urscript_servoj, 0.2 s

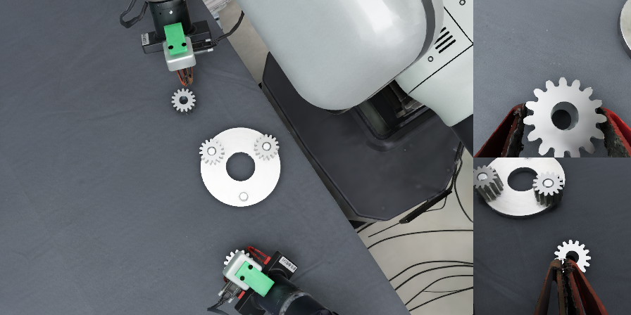R joints -12 110 -29 -73 -40 26, 201 -156 77, 25 67 -70, 94 -35 -1, 0. L joints 2 121 -51 49 33 -9, 299 154 29, 22 -65 -73, -95 -32 0, 51. Camera 290 127 1012, -9 -13 -99, -83 55 0
servoj([-0.2154, 1.9268, -0.5147, -1.2695, -0.6968, 0.4524]) # right
rq_move(255) # right
servoj([0.0408, 2.1153, -0.8821, 0.8546, 0.5824, -0.1601]) # left
rq_move(114) # left

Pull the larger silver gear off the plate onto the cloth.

servoj([-0.1936, 1.8828, -0.5314, -1.2298, -0.6597, 0.4311]) # right
servoj([0.0274, 2.1110, -0.8891, 0.8348, 0.5568, -0.1396]) # left
rq_move(154) # left
